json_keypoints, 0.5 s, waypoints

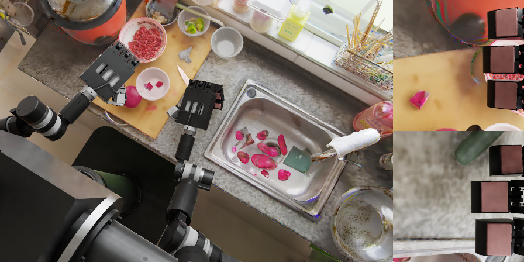R 549 -145 180, 45 68 -58, 84 -54 2, 18, tips -23 93 160, -29 122 151, -40 128 114, -37 146 89. L 447 117 338, 35 -57 -75, -81 -59 7, 35, tips -21 -99 156, -31 -134 151, -39 -152 126, -37 -172 100. Base. Camera 239 -305 1538, 14 8 -99, 51 -86 0
{"right": {"points": [495.6, -225.9, 249.9, 533.7, -134.4, 179.7, 565.3, -154.7, 180.5], "thumb": [-22.5, 92.8, 159.6], "index": [-29.0, 121.9, 150.6], "middle": [-40.3, 127.7, 114.3], "ring": [-37.1, 146.3, 89.1]}, "left": {"points": [405.9, 185.4, 427.0, 425.2, 100.9, 339.6, 469.7, 133.2, 335.6], "thumb": [-20.8, -99.1, 156.2], "index": [-31.2, -133.7, 151.0], "middle": [-38.8, -152.5, 125.9], "ring": [-37.1, -172.0, 100.1]}, "base": [0.0, 0.0, 0.000]}

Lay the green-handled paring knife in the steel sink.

{"right": {"points": [497.5, -226.7, 270.3, 536.1, -135.4, 200.3, 566.7, -155.1, 200.9], "thumb": [-22.1, 92.7, 159.8], "index": [-28.6, 122.1, 150.8], "middle": [-40.3, 128.1, 114.7]}, "left": {"points": [406.0, 185.7, 426.9, 425.6, 101.3, 339.6, 469.4, 133.1, 335.6], "thumb": [-20.6, -99.3, 155.9], "index": [-31.4, -133.4, 150.8], "middle": [-38.9, -152.3, 125.8], "ring": [-37.2, -171.7, 100.0]}}
